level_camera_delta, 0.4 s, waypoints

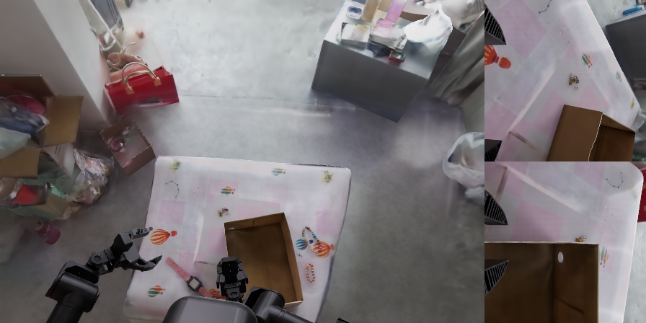R -28 1305 256, -12 71 69, 99 0 17, 38. L -279 1266 314, 68 59 43, 53 0 -85, 94. Camera 1401, 1 89 45, 100 -1 0

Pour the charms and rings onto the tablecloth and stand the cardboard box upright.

R501489498500500500508 L500500500500500500500
